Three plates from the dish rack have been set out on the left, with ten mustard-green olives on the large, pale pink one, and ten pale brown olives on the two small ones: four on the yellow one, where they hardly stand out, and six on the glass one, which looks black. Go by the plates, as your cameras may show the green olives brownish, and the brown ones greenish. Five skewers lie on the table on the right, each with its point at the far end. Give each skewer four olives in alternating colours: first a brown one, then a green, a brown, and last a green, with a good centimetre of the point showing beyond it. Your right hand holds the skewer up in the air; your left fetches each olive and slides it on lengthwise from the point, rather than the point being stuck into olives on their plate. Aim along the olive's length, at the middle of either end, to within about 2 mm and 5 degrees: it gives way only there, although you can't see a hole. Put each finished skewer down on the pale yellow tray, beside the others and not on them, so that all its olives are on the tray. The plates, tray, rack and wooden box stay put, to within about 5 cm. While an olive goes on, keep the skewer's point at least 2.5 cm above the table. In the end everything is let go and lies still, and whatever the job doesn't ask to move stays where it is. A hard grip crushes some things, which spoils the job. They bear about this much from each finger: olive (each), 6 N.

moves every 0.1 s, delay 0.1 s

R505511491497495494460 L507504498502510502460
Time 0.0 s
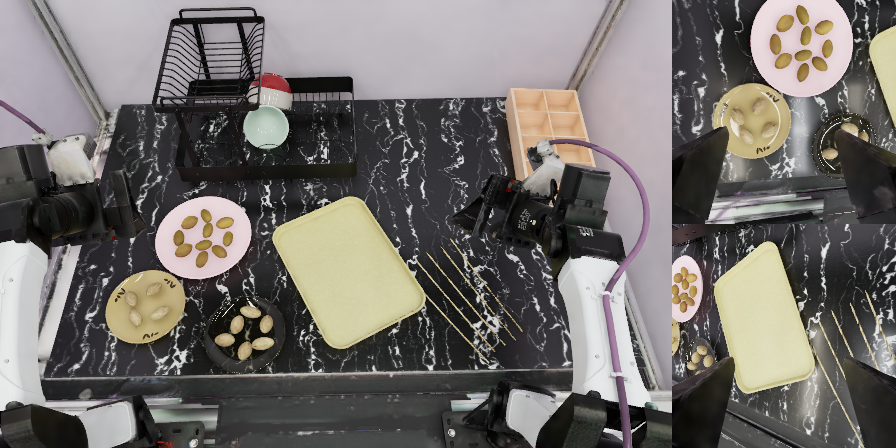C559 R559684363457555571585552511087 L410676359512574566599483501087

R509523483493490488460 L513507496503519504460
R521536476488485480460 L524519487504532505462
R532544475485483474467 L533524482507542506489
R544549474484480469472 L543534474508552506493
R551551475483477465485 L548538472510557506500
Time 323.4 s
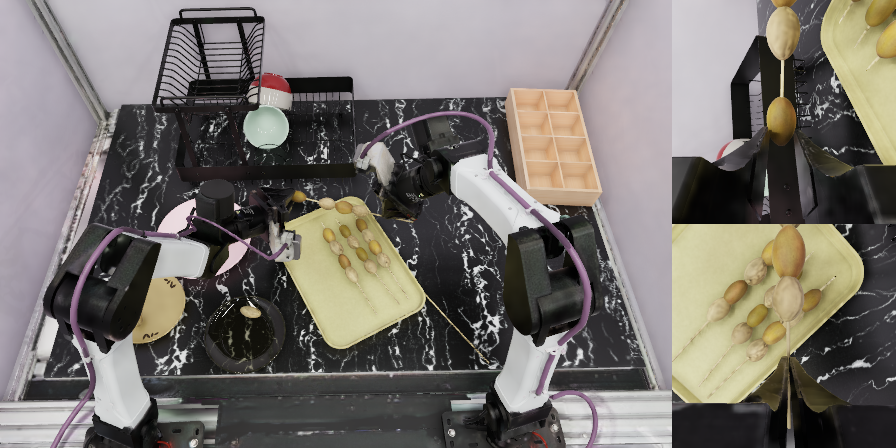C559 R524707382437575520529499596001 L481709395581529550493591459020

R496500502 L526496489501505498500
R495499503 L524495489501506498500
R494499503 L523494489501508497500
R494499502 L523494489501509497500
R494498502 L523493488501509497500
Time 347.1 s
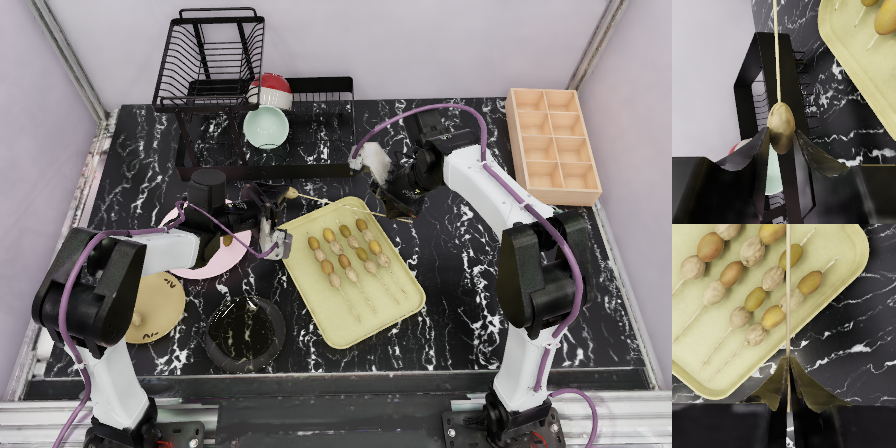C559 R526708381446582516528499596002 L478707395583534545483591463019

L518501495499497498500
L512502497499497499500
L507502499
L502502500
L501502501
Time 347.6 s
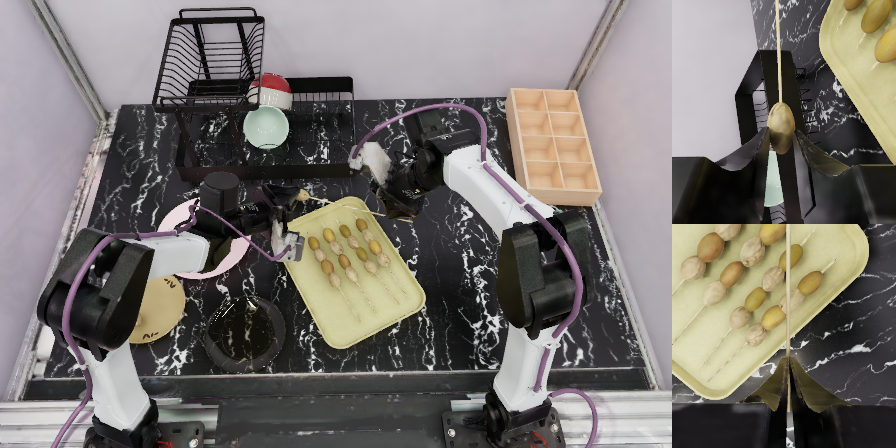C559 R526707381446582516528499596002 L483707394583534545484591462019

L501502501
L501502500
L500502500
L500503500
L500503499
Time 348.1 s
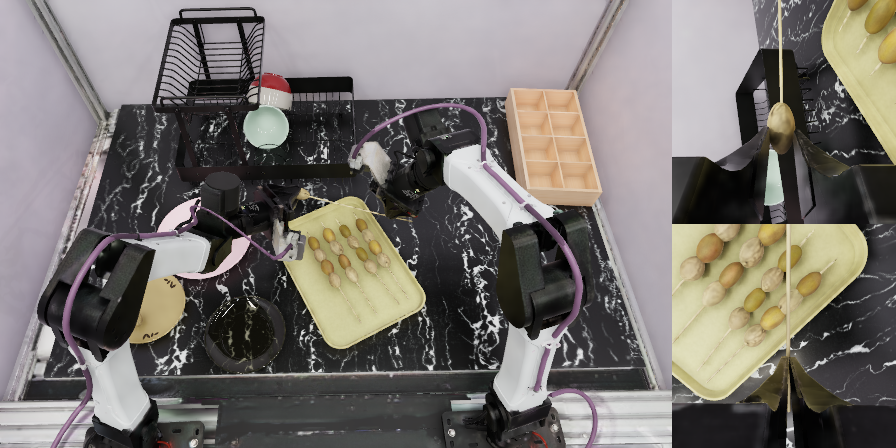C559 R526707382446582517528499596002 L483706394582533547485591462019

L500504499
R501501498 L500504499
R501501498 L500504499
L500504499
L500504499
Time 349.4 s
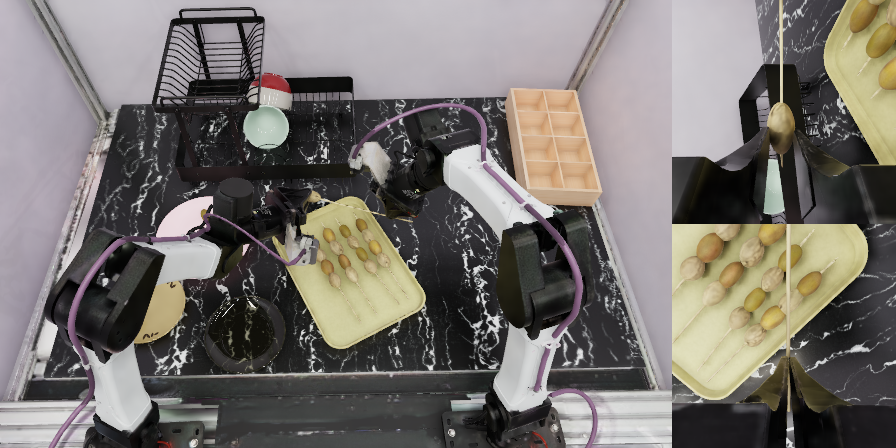C559 R526707381446582516528499596002 L490706391582532548486592463019

L526502494
R499499502 L519501498499499500500
R499499503 L515499500
R499499504 L508499500498499500514
R499499504 L503498499498499500511
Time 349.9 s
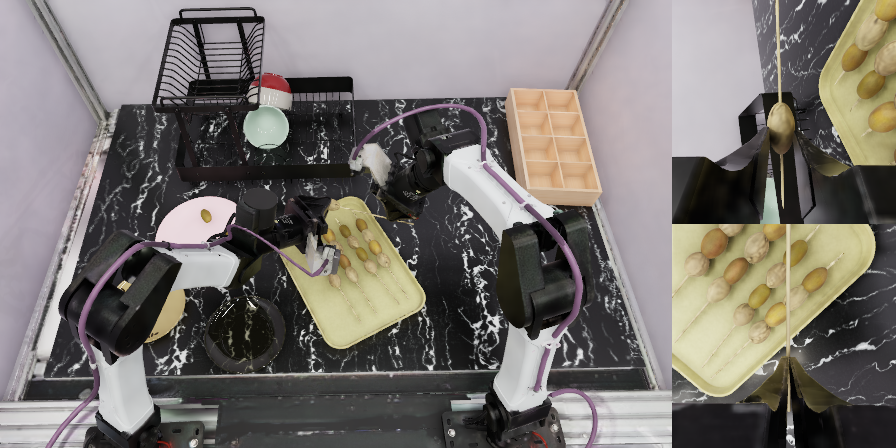C559 R526708380446583515528501596002 L499707388582532547485592464020

R499499504 L495498495496497501508
L488499491494494502500
L475502484489486503500
L464505477484480505500
L450509475477470505500
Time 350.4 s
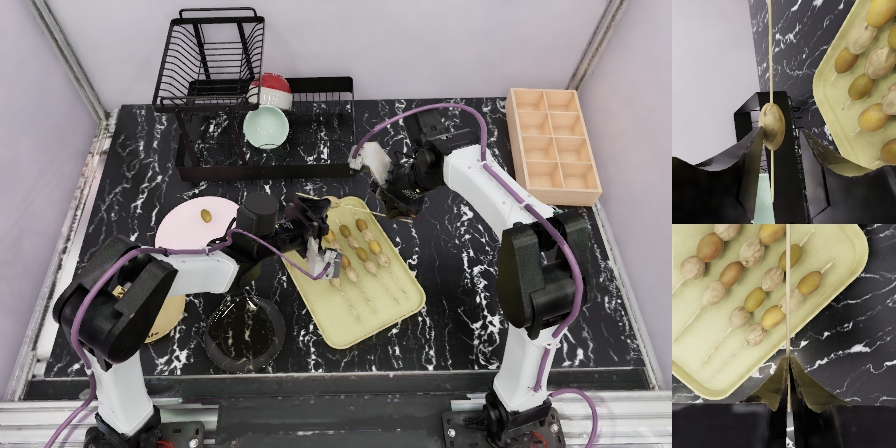C559 R526707382446582517528499596002 L497707384580534549487590459030

L441510477473463504500
L432513480469455502500
L427516481466451500500
L426519482465448496500
L426519483465447492500
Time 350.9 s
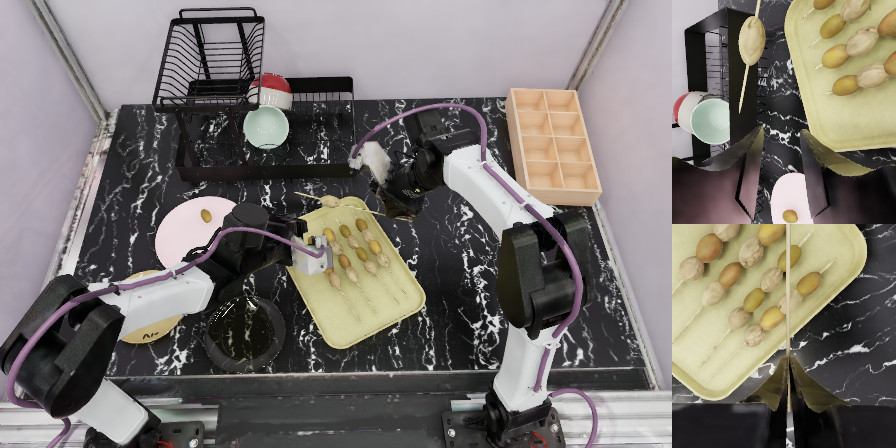C559 R526707382446582517528499596002 L480707377556551565509575434030

L433515490468446487500
L437509498471445483500
L447505509475445479500
L455507513478445476500
L460513517480447474500
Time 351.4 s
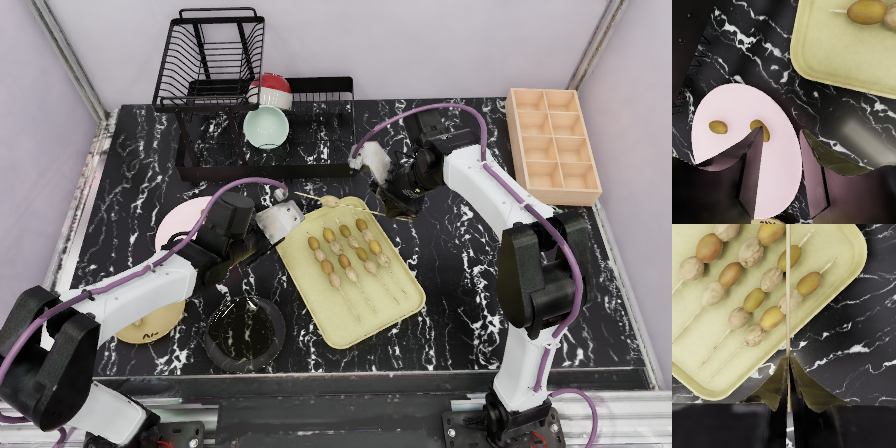C559 R526707382446582517528499596002 L460712376528567569562542434030

L462518518482448473500
L464519516486453475500
L467517516489458478500
L474515511492467484500
L479513509495475488500
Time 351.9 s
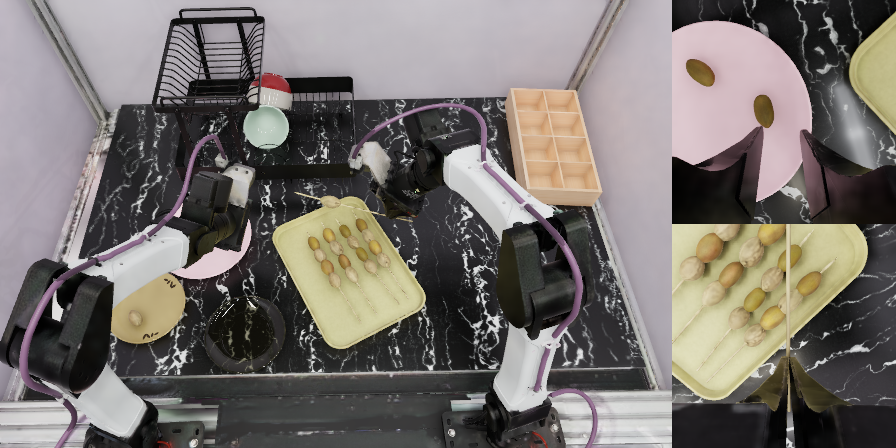C559 R526707382446582517528499596002 L447720382511575565596508474030

L486508506497483493500
L489504505498489496500
L491501504499493499500
L491500504500495500500
L491499504500496501500
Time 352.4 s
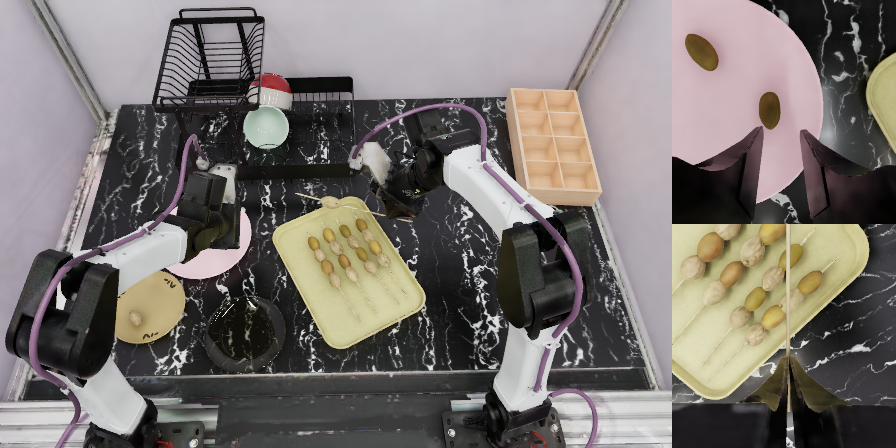C559 R526707381446582516528499596002 L445724383508577563599499489030

L491499504500496501500
L491499503500496502500
L491499503500496502500
L491499503500497502500
L493499503
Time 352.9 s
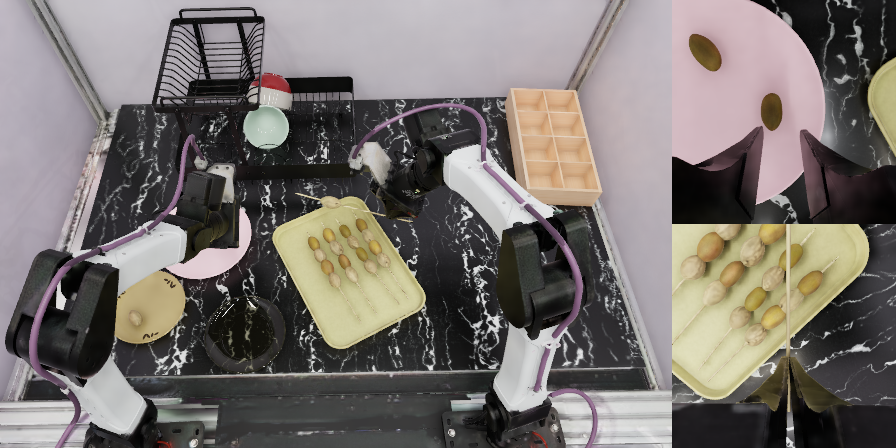C559 R526707381446582516528499596002 L444724383507577564600499491030

L496499502
L499498501
L501498501
L501498500
hold
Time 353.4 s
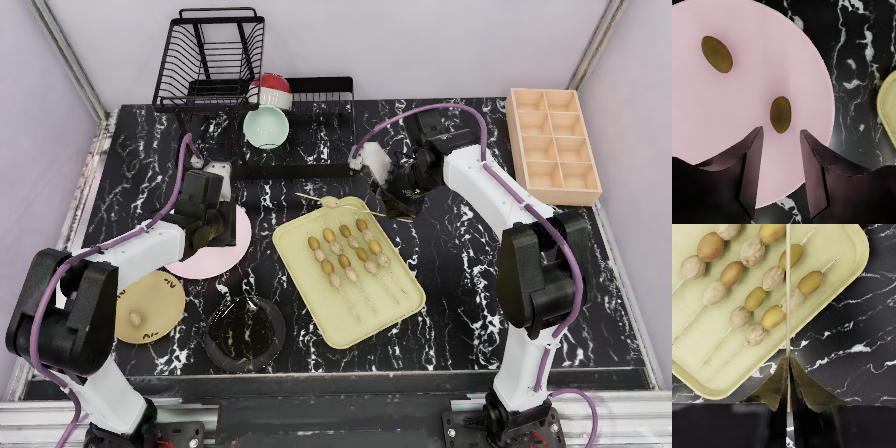C559 R526707381446582516528499596002 L442723384505576564600500493030

L501500498
L501501498
hold
hold
hold
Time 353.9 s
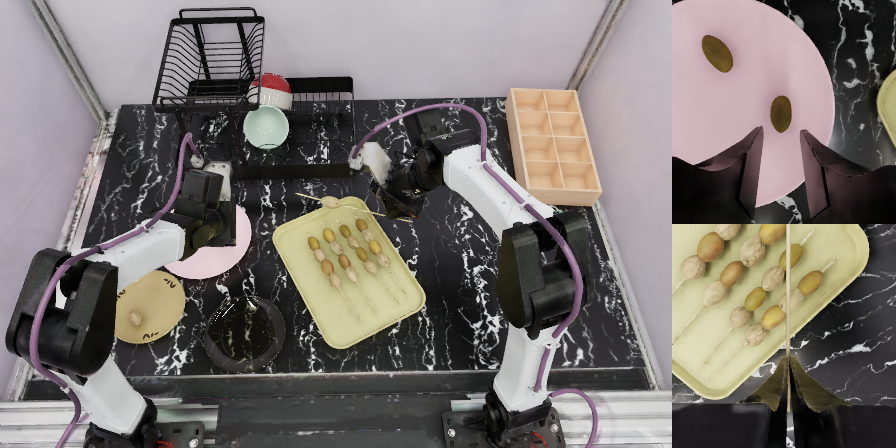C559 R526707381446582516528499596002 L442723384505577564600500493030

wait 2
L501501501
L500504501
L500506501501501500500
L500510501
L500513501
L500518500
L500522497
L499524495
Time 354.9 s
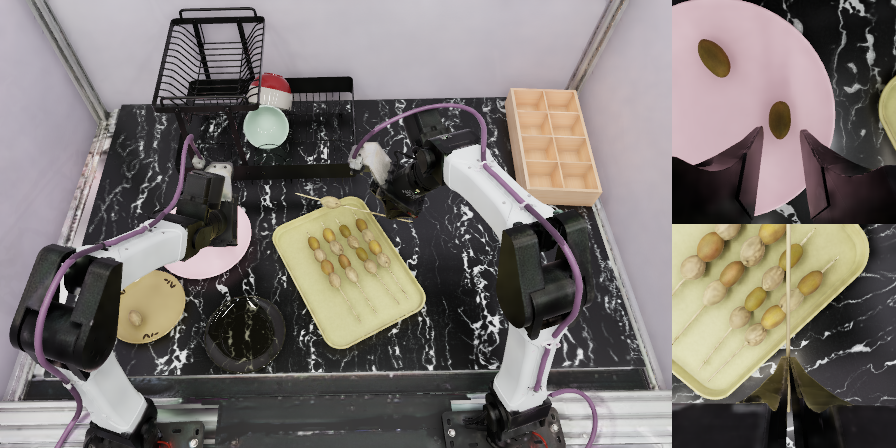C559 R526707381446582516528499596002 L443726385505576564600500493030

L499522495
L499516496
L500511497
L500507497
L500507497
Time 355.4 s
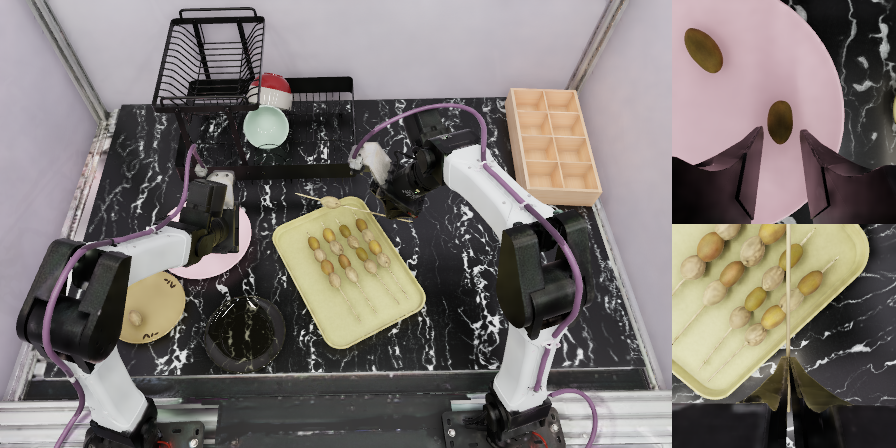C559 R526707381446582516528499596002 L443730384505577564600500493030

L499508495
L499508495
L499507495498501500495
L500504498499501500495
L501501500500501500495
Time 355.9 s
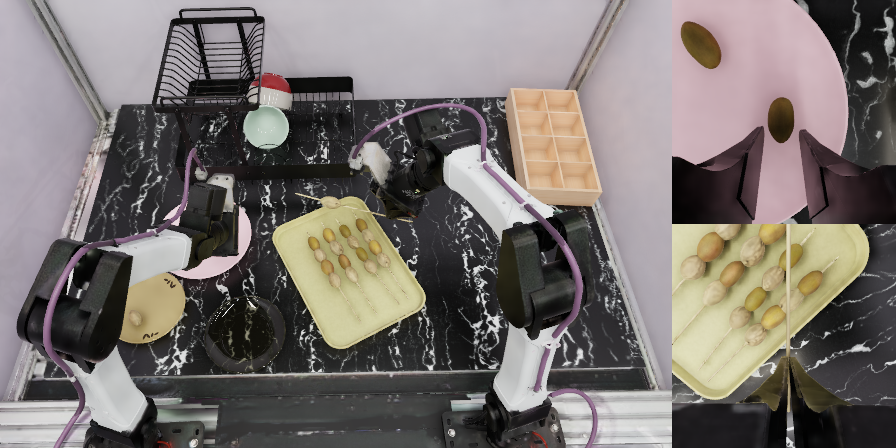C559 R526707381446582516528499596002 L442732383505577564600500493027

L501500500500501500495
L500500499500500500495
L500500499499500500495
L500500499499500500495
hold
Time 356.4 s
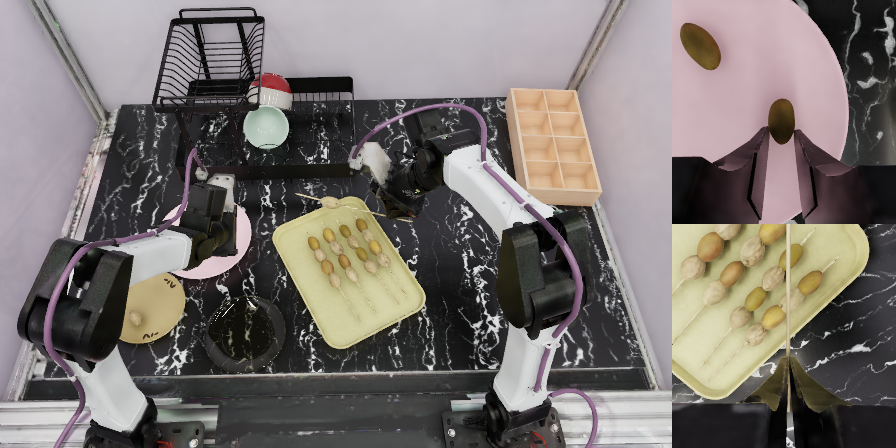C559 R526708381446582516528499596002 L442732384505576564600500492020

hold
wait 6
L499500497499500500495
L499501495497500500508
L498497494497500501500
L498493493496501501500
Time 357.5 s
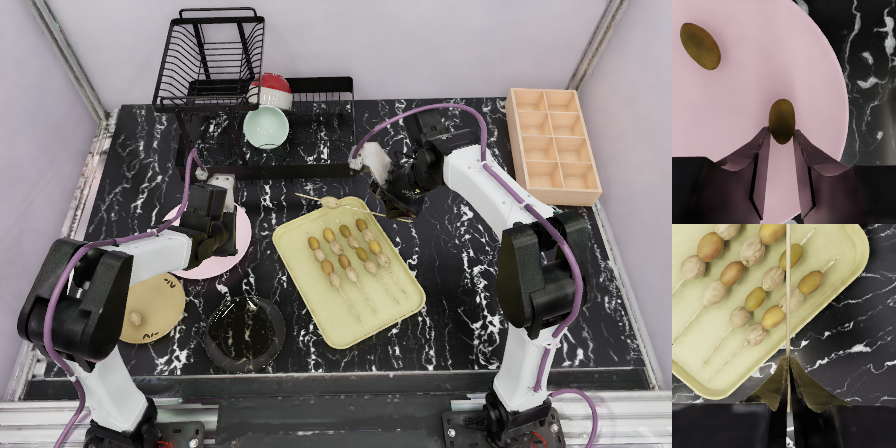C559 R526708381446582516528500596002 L442732383505577564600500492019

L498483495498504503500
L499473498500507505500
L503465506504516510500
L509456517509523513500
L518456525515534518500
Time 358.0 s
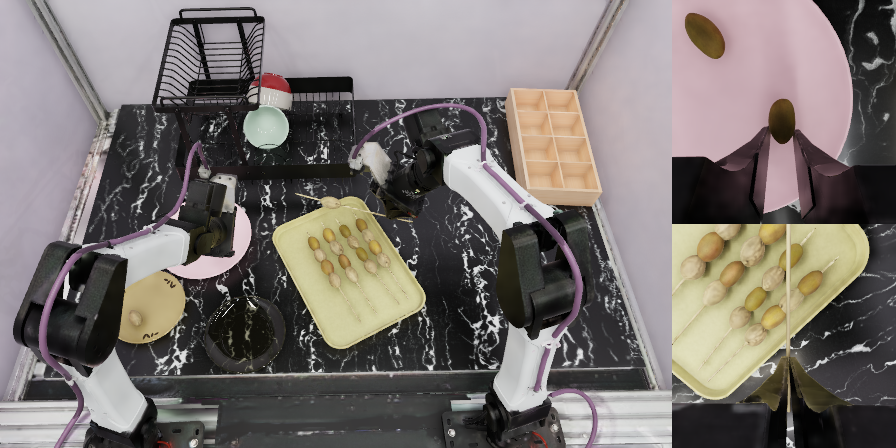C559 R526708381446582516528500596002 L441729382504580560599507485019

L525459527517543521500
L532462526521550524500
L537460531526554524500
L540457534532556522500
L543456533536557519500
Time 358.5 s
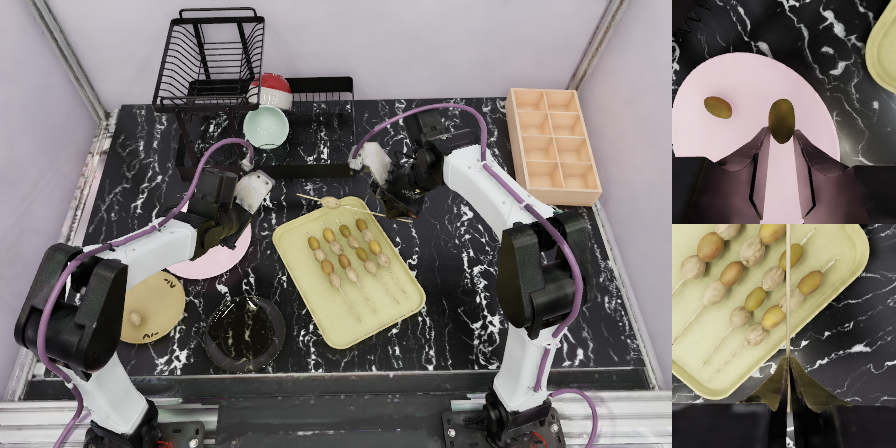C559 R526708381446582516528500596002 L448721388516574565574534442019

L543457527539557516500
L543460521540558513500
L541461517541557509500
L540460516542556505500
L531466515540549502500
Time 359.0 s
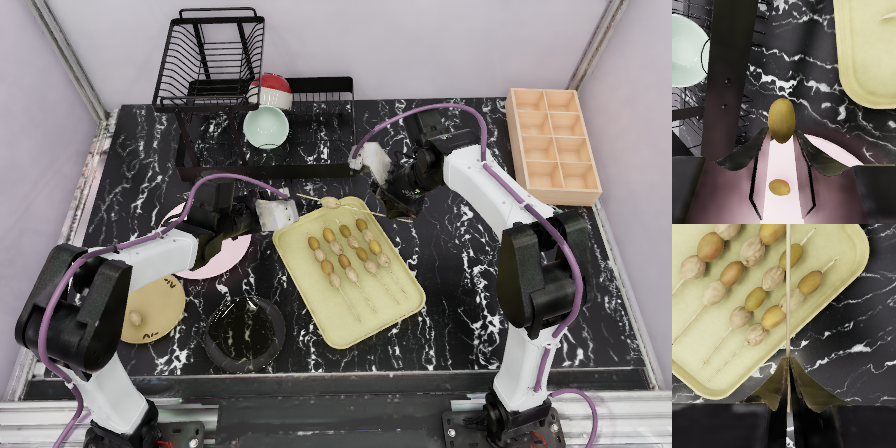C559 R526708381446582516528500596002 L461714395549557566520567428019

L527475512536545500500
L526484506529537499500
L526487502524531497500
L525485499519524496500
L523483498515518496500
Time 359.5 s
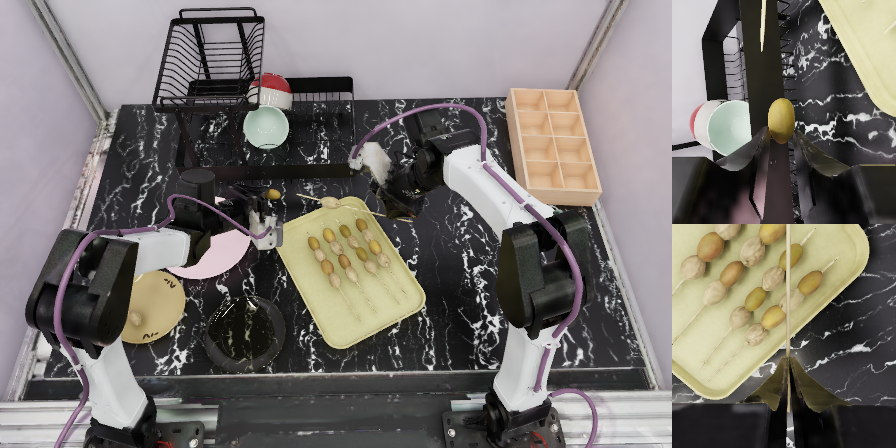C559 R526708381446582516528500596002 L468712398575540553491585448019

L517483499512512496500
L512483500510509496500
L510484501508506496500
L508487501506505497500
L507488501505504497500
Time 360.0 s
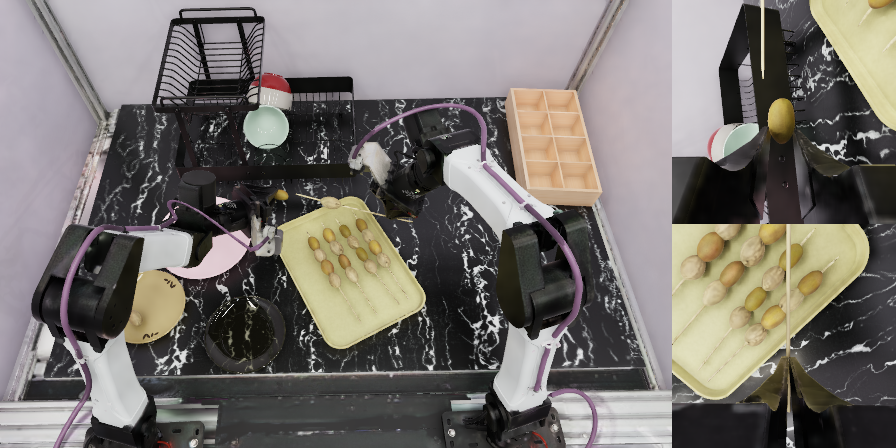C559 R526708381446583516528500596002 L471711398581535548488589456019

L507488501505504497500
L507489501505504497500
L506490501504503497500
L504492501503502498500
L502495501
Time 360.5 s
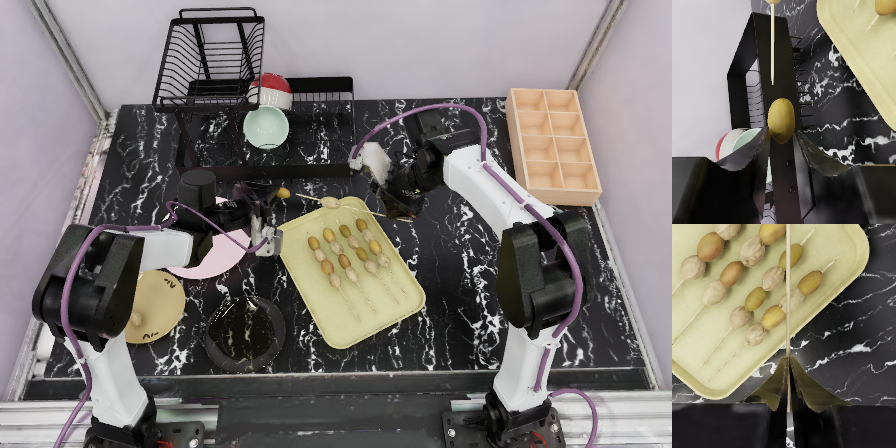C559 R526708381446582516528500596002 L473709397583532547488591459019

L501497501
hold
hold
hold
hold
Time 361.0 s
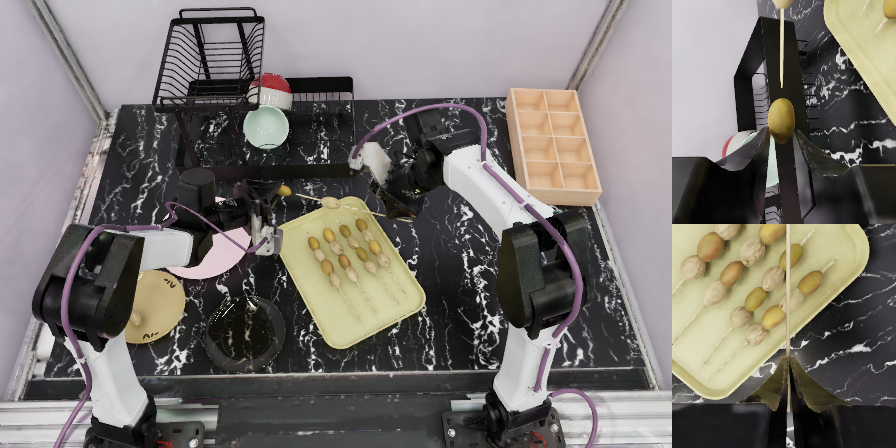C559 R526708381446582516528500596002 L473708398583530547489591461019

hold
L501501500
L503500499500501500500
L504500499
L505500499
L505501498
L504501498
L503502499
L501502500
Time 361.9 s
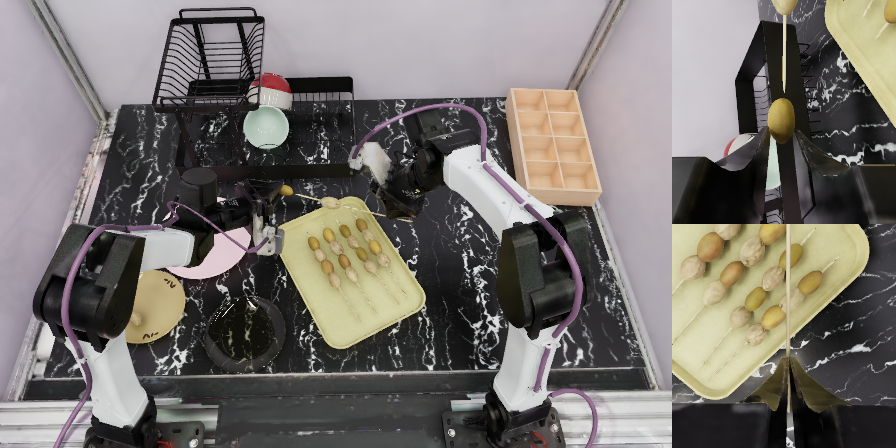C559 R526708381446582516528500596002 L474707398584530546489592462019

hold
hold
hold
hold
hold
hold
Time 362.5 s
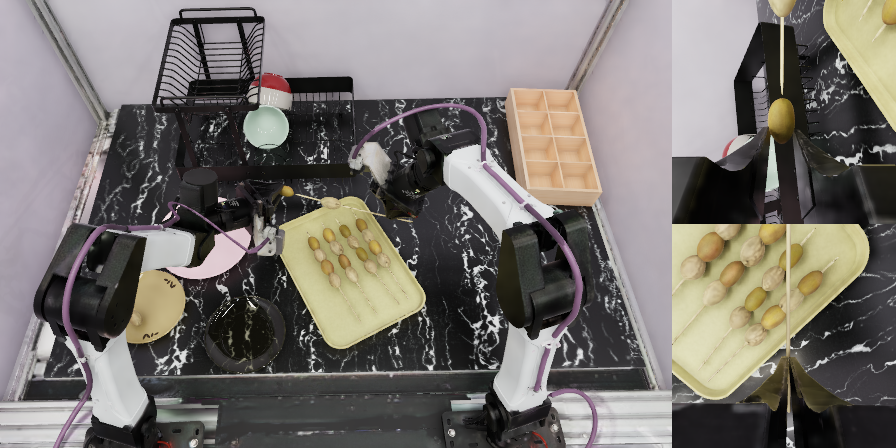C559 R526708381446582516528500596002 L474708397584530546488591461019

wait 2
L503500499500501500500
L506500497
L508500497
L508499497
L506499499499498500500
L504499501499496500500
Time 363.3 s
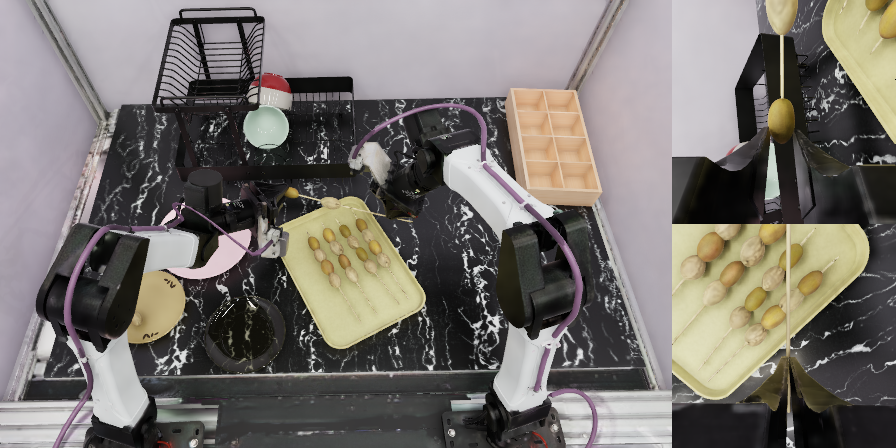C559 R526708381446582516528500596002 L477707396585530544488592462019

L506500499499495500500
L508500497499496500500
L505500497499497500500
L501500498
L499500498
